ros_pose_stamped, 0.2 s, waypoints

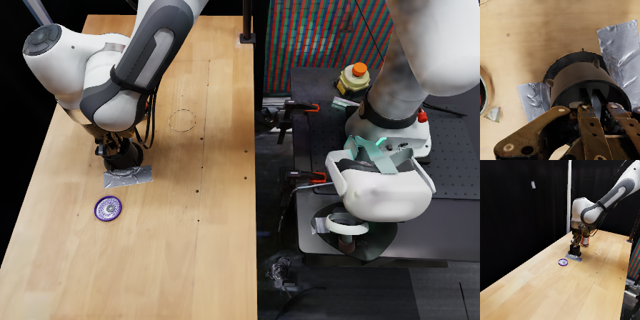R 655 110 59, -2 1 -100, 1 100 1, 10. Camera 320 480 745, 3 -46 -89, -100 -7 0
pose: {position: {x: 0.6551, y: 0.1102, z: 0.0593}, orientation: {x: -0.003, y: -1.000, z: -0.004, w: 0.009}}
gripper: {position: 0.0103}

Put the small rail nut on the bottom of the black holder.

pose: {position: {x: 0.6647, y: 0.1087, z: 0.0436}, orientation: {x: -0.001, y: -1.000, z: 0.001, w: 0.000}}
gripper: {position: 0.0002}
